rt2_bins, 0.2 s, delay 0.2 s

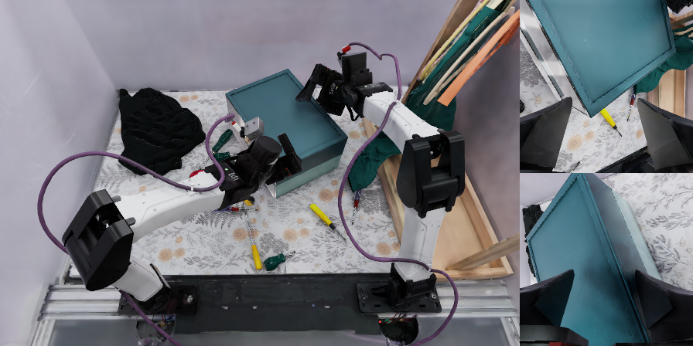R 534 -117 174, 69 44 -57, 4 -82 -57, 85. L 309 -23 167, 74 -37 -55, 2 -82 57, 85. Camera -129 20 853, 52 2 -85, 0 -100 -3

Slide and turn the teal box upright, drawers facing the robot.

0 137 121 138 129 127 128 0 116 132 137 131 133 109 0
